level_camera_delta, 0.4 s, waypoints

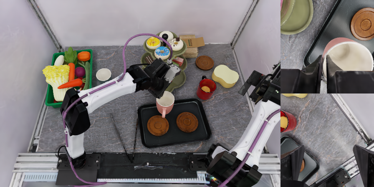R 435 687 367, 39 75 53, 80 1 -60, 92. L 62 770 446, 46 82 33, 63 -4 -78, 6. Camera 940, -4 86 50, 100 5 0

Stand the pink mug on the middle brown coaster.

R500500500500500500501 L603512462505497500494
